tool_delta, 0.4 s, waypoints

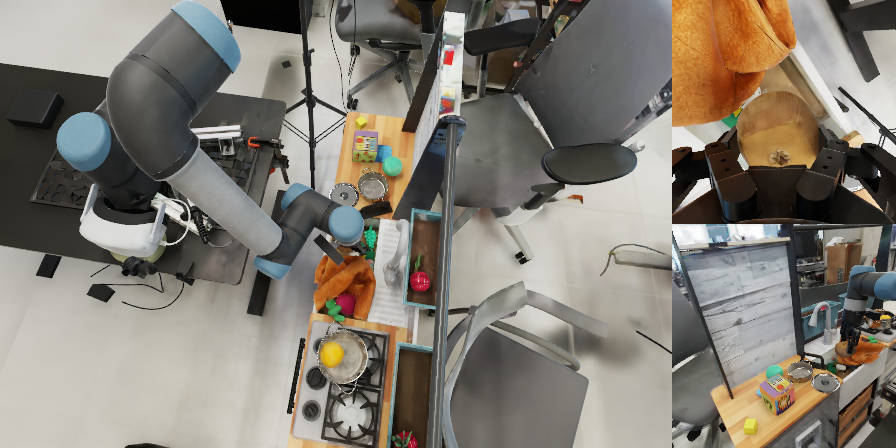R 35 1020 350, 4 98 21, -70 -12 70, 64. Camera 1190, 0 93 36, 100 0 0

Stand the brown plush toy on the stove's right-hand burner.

R553438363509494550460
